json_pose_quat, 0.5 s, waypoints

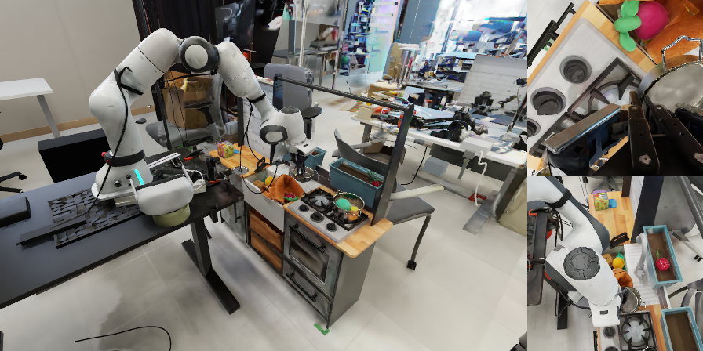R 633 -313 235, 23 -7 -97, 69 71 11, 7. Camera -124 -1055 890, 50 69 -52, 81 -59 0
{"arm": {"position": [0.633, -0.313, 0.235], "rotation": [0.121, 0.378, 0.918, 0.011], "gripper": 0.007}}

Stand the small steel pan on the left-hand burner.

{"arm": {"position": [0.667, -0.404, 0.221], "rotation": [0.113, 0.348, 0.931, 0.010], "gripper": 0.000}}
